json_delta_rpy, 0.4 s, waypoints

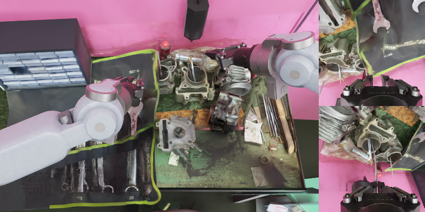R 556 -128 238, 58 45 -68, -51 85 13, 3. L 506 82 203, 65 -23 -72, 34 94 0, 20. Camera 114 51 918, 39 -3 -92, -9 -100 0

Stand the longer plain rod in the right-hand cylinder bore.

{"right": {"position": {"x": 15.6, "y": 13.6, "z": -65.8}, "rotation": {"roll": -7.5, "pitch": -1.7, "yaw": 9.1}, "grip": 0.00}, "left": {"position": {"x": 0.0, "y": 0.0, "z": -0.3}}}
